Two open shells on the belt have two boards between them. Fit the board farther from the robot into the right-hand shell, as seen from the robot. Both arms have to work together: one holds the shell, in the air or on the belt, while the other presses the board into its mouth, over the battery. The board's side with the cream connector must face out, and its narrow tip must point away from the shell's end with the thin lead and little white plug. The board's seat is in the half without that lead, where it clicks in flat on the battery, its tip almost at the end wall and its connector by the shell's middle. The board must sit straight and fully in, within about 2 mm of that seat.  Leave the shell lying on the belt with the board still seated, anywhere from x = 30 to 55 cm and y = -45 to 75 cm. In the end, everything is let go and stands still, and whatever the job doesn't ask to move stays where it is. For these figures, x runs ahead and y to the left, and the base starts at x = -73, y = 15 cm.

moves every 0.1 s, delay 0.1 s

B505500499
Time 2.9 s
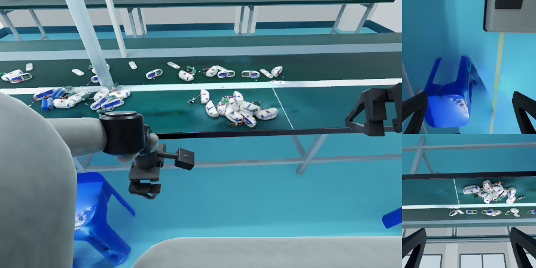C545 R576559317499580559400500499090e617558232 L468616321499600500502500400089e414528269

B510499500
B515499500
B518499500
B519499500
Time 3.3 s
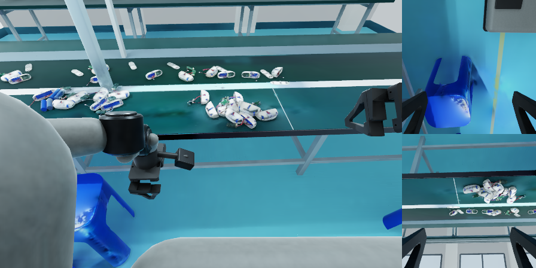C546 R575561316499580559400500498090e618560231 L467618320499600500503500400089e414530267

B519498500
B519498500
B519498500
B519498500
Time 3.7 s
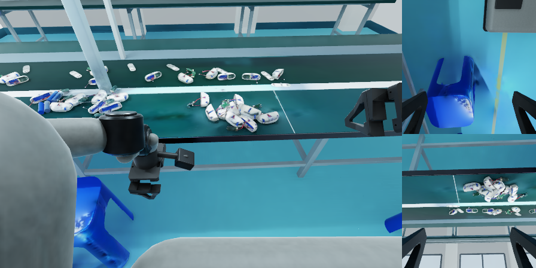C545 R578561319499580559400500498090e620560234 L470619323499600500502500400089e416530270

B519498500
B519498500
B519498500
B519498500
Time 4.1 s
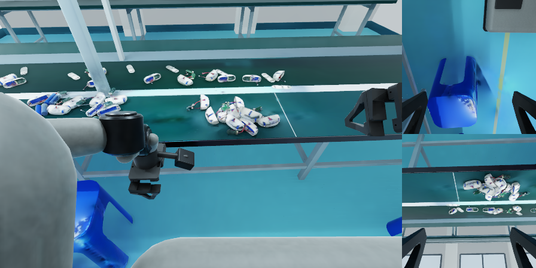C545 R576560317499580559400500499090e617559231 L468618322499600500501500400089e414529270

B519497500
B519497500
B519497500
B519498500
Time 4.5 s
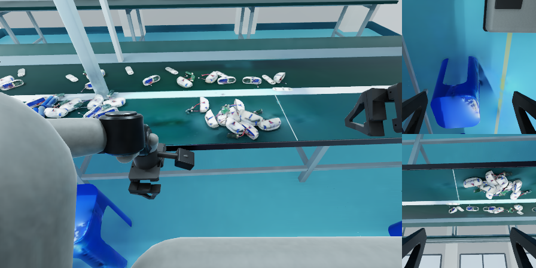C546 R576560318499580559400500499090e617559232 L468617322499600500502500400089e414529269

B519498500
B519498500
B519498500
B520498500
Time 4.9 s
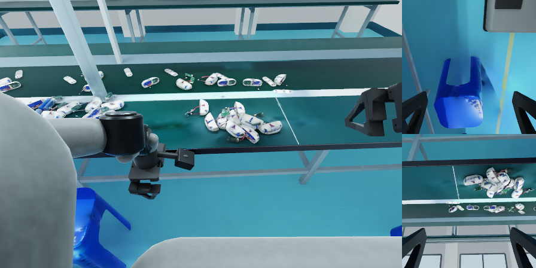C545 R573560319499580559400500498090e615559234 L465617322499600500502500400089e412529270

B520498500
B520498500
B519498500
B519498500
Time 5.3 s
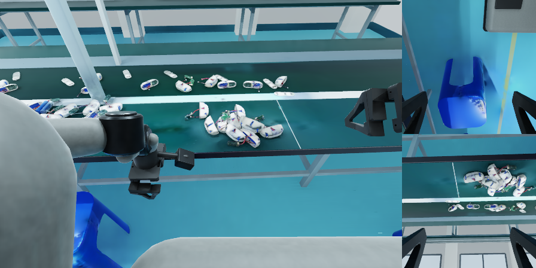C545 R577560318499580559400500499090e619559233 L469618322499600500502500400089e415529270

B519498500
B519498500
B519498500
B519498500
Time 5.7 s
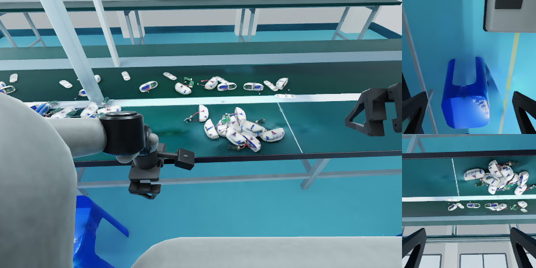C546 R575558318499580559400500499090e617557233 L467616323499600500501500400089e413527271

B519498500
B519497500
B519497500
B519497500
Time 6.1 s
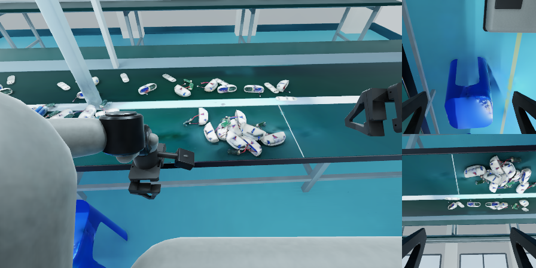C545 R576557315499580559400500499090e617556229 L468614319499600500501500400089e414526267

B519498500
B519498500
B519498500
B519498500
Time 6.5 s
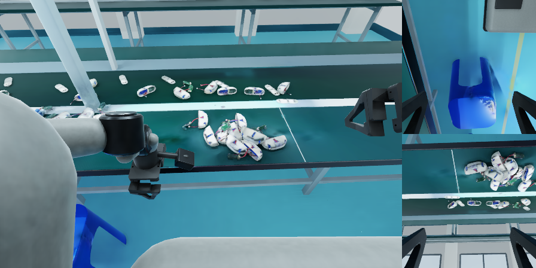C545 R577559318498580559400500498090e619558233 L469617321499600500503500400089e415528268

B519498500
B519498500
B519498500
B519498500
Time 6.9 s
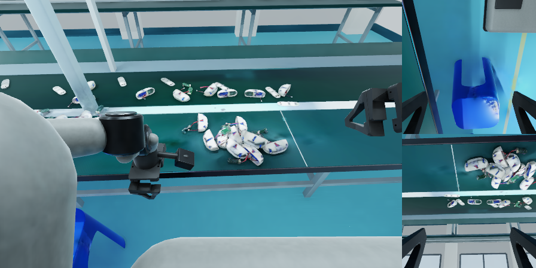C545 R577555317499580559400500499090e618554232 L469612321499600500502500400089e415524269

B519498500
B519498500
B519498500
B519498500
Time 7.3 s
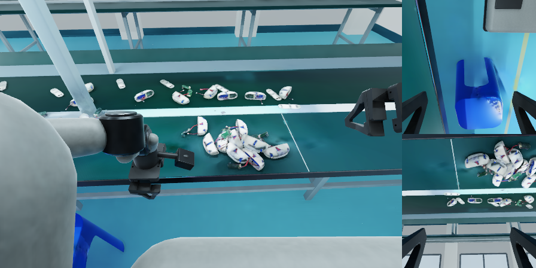C546 R575560316499580559400500499090e616559231 L467617321499600500502500400089e413529269

B519498500
B520498500
B520497500
B520497500
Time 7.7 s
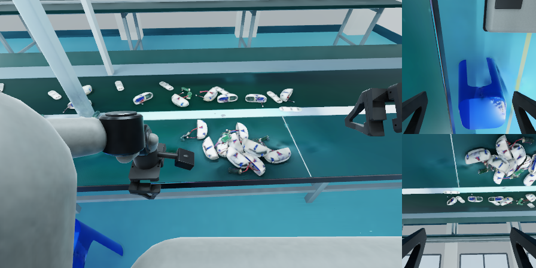C545 R578557320499580559400500499090e620556234 L470615323499600500502500400089e417526271

B519497500
B519498500
B519498500
B519498500
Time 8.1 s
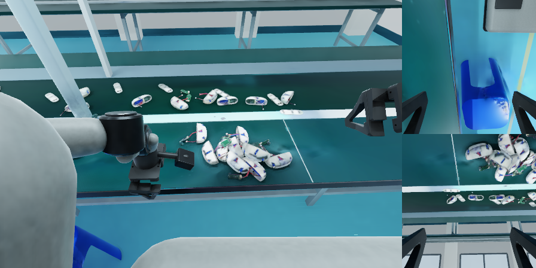C545 R575561318499580559400500499090e617560233 L467619322499600500502500400089e414530269

B519498500
B519498500
B519498500
B519498500
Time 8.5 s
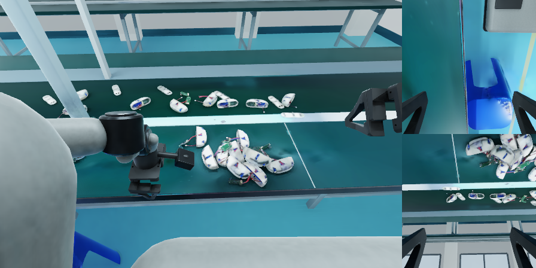C546 R576561317499580559400500499090e617560231 L468619321499600500502500400089e414530269

B519498500
B519498500
B519498500
B519498500
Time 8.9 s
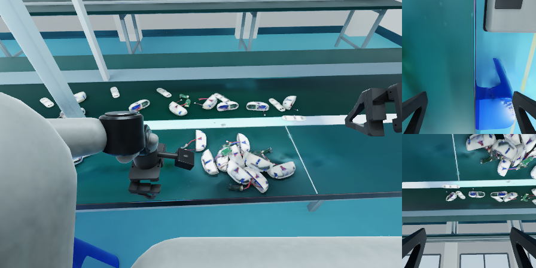C546 R577561316499580559400500499090e619559231 L469618321499600500502500400089e415530269

B519498500
B519498500
B519498500
B519498500
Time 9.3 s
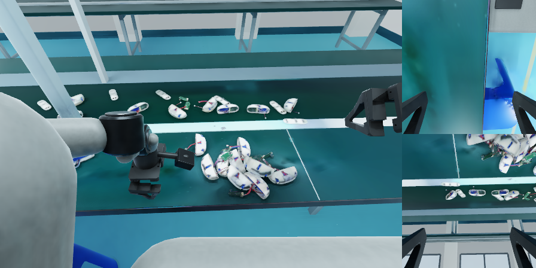C546 R575561316499580559400500498090e617560231 L467618320499600500502500400089e413530267

B519497500
B519497500
B519497500
B519498500
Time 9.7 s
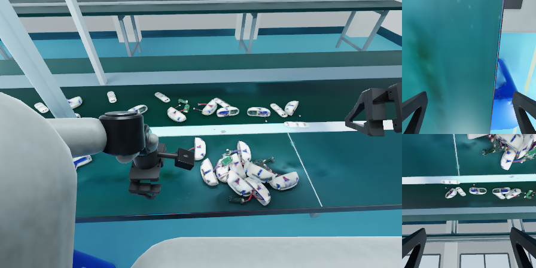C546 R575557315499580559400500499090e616556230 L467614319499600500502500400089e413526267

B519498500
B520498500
B520498500
B520498500
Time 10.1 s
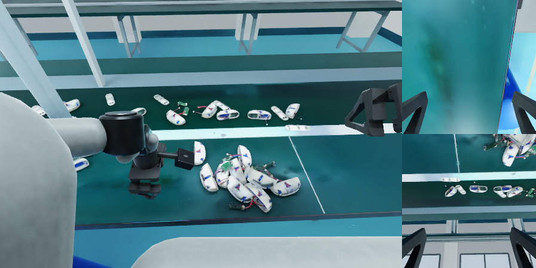C545 R575563316499580559400500499090e617562231 L467621320499600500502500400089e414532268

B519498500
B519498500
B519498500
B519498500
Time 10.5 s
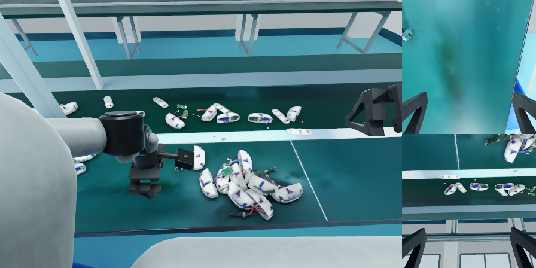C545 R575559315499580559400500498090e617558230 L466617319499600500502500400089e413528266

B519498500
B519498500
B519498500
B519498500
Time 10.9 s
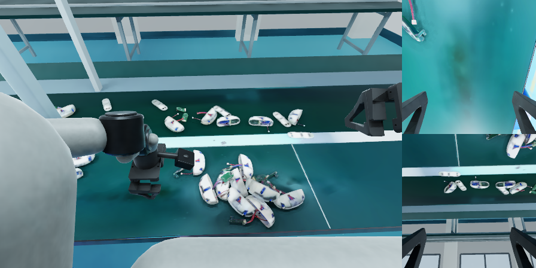C545 R573559320498580559400500498090e615558235 L465616323499600500503500400089e411528270

B519497500
B519497500
B519497500
B519498500
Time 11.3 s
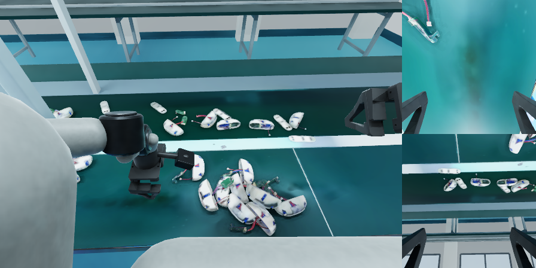C545 R573562315499580559400500499090e615561229 L465620319499600500501500400089e411531267

B519498500
B519498500
B519498500
B519498500
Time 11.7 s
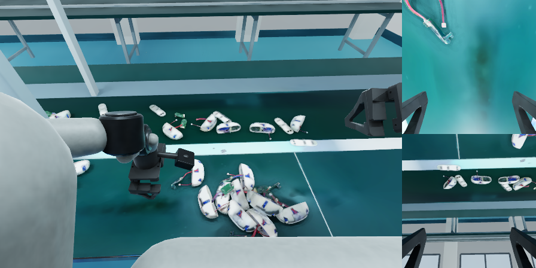C545 R576560319499580559400500499090e618559233 L468618323499600500502500400089e415529271

B519498500
B519498500
B519498500
B519498500
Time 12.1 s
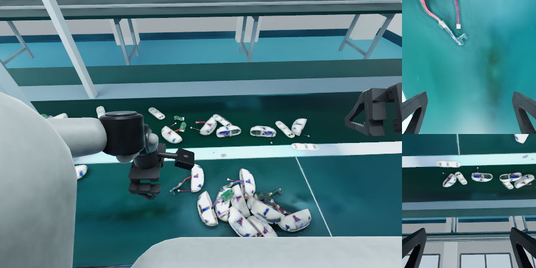C547 R575561316498580559400500498090e618560231 L467619319499600500503500400089e414530266

B519498500
B519498500
B519498500
B520498500
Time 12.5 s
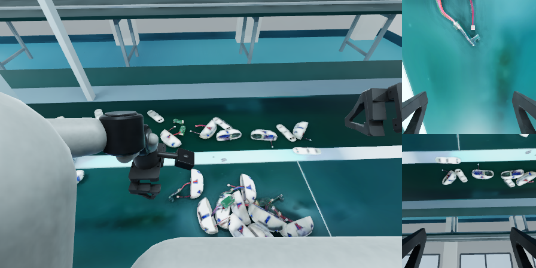C545 R576559318499580559400500499090e618558232 L468617322499600500502500400089e414528270

B520498500
B520497500
B519497500
B519497500
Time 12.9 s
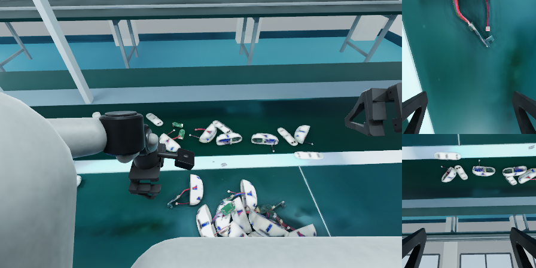C546 R577561315499580559400500499090e618560230 L469618319499600500502500400089e415530267

B514498500
B509499500
hold
hold
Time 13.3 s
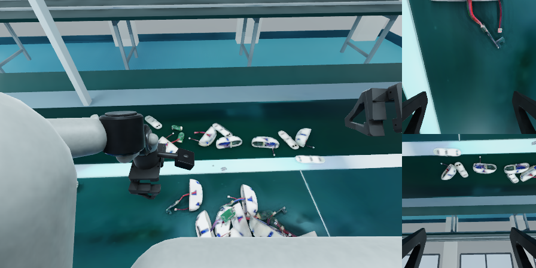C544 R577558320499580559400500498090e619557235 L469615323499600500503500400089e415527271

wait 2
R501500501e500500500
R502499502500501501500e500501500
R505498504500503503500e500502501
R508497507500504505500e500503501
R512494510501506507500e500504502
R515493513501508508500e500505502
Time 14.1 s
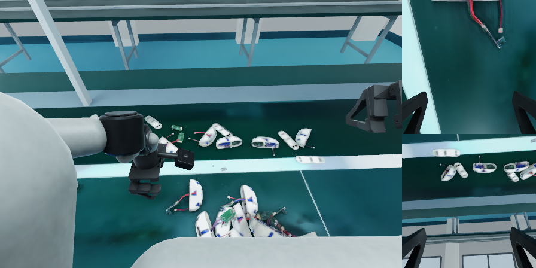C544 R579557322497581559400494502090e619557236 L469615323499600500503500400089e416527271

R516493514501509510500e500506503
R518493515501509511500e500507504
R520493517501510513500e500509505
R521493519501511514500e500509507
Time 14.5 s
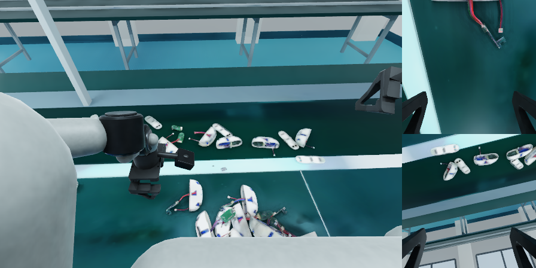C544 R586556328491580559403479514090e619560238 L469615323499600500503500400089e416527271

R522493520501511515500e499510508
R522494521501511516500e499510509
R522496523501511518500e499511511
R521498524500511518500e498511513
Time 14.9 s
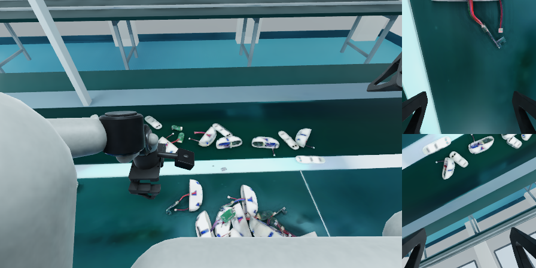C544 R593555336482578560413458528090e619564242 L469615323499600500503500400089e416527271

R519500526499510519500e498511516
R516501528499509519500e497511518
R513504530498509520500e496511520
R508505531497508520500e495511522
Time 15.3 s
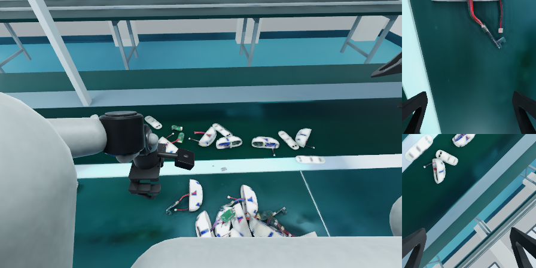C544 R599558348469574559432439540090e618569249 L469615323499600500503500400089e416527271

R502508533496506520500e494510524
R495509535496505519500e493508526
R488510537495504518500e492507528
R479510538494502518500e491505531
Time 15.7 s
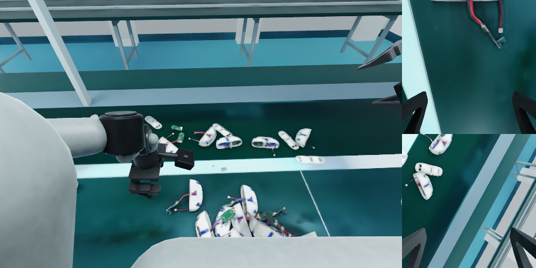C544 R597564361453569555454427551090e615572259 L469615323499600500503500400089e416527271

R471511538493501517500e490503532
R463511537492499514500e488501533
R455510535491497512500e487498535
R447508533491496510500e485495535
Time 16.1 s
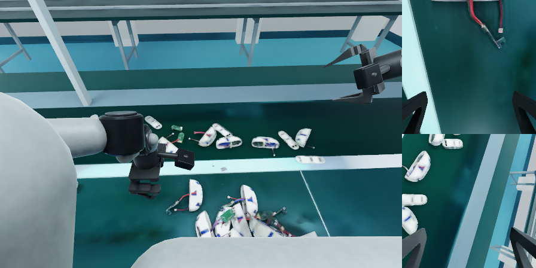C544 R581571375438564544468427560090e611573272 L469615323499600500503500400089e416527271

R441507530491496508500e484493535
R435508525491494505500e483490534
R431509519491493502500e482487534
R429508513491492499500e480484533
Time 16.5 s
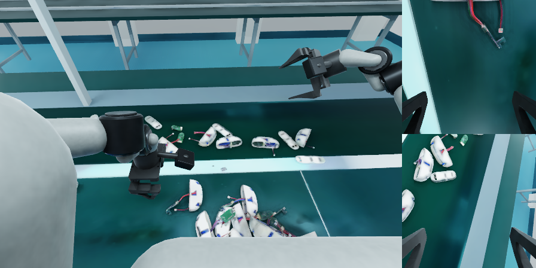C544 R554578384430565528467435568090e604569285 L469615323499600500503500400089e416527271

R429508507492492496500e479482532
R430509502493492494500e478480530
R434511497494492492500e478478527
R440514493495492489500e477477525
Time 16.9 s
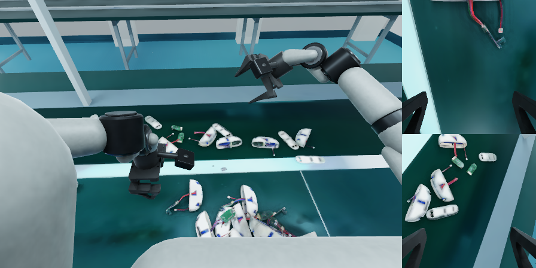C544 R528583384432572512455446571090e596563296 L469615323499600500503500400089e415527271

R446515489497492487500e477476522
R452517487498493486500e477476520
R460518486499494484500e477475517
R469520487501494483500e478475515
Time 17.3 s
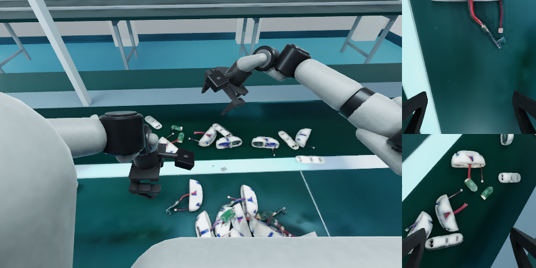C544 R505594376449586499436463567090e586553305 L469615323499600500503500400089e415527271

R476519488503494483500e479476512
R484519490504495483500e480477510
R491518492505496483500e481478508
R496516495506497483500e482479506
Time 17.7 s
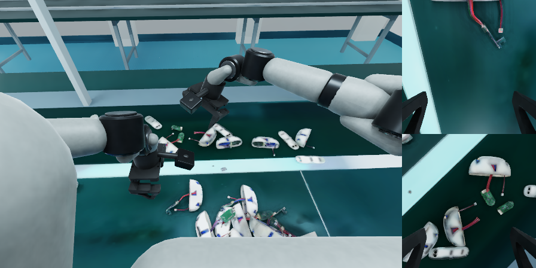C544 R498602370469595498424477561090e579545309 L469615323499600500503500400089e415527271

R500514498506497484500e483480505
R504512500507497486500e484482504
R507510502507497487500e487483502
R509508504507498488500e487485502
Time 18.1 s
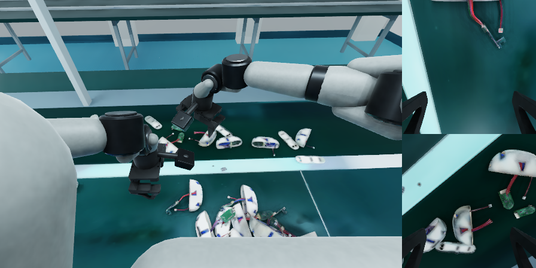C544 R499610368493600505417492554090e572537310 L469615323499600500503500400089e415527271

R508505506507499489500e488488501
R507503505506498491500e490490501
R507502505504499493500e492492500
R506501505504500495500e495494500
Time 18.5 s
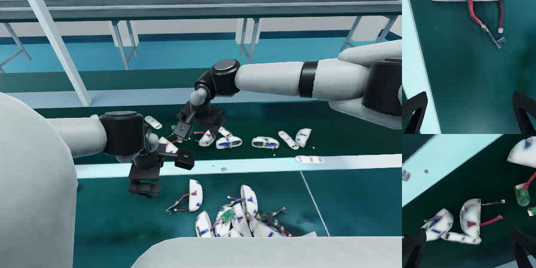C544 R502612368506599511415499552090e569533311 L469615323499600500503500400089e415527271

R504500505503500497500e497496500
R501500503e498499500
R500499502
R501500502
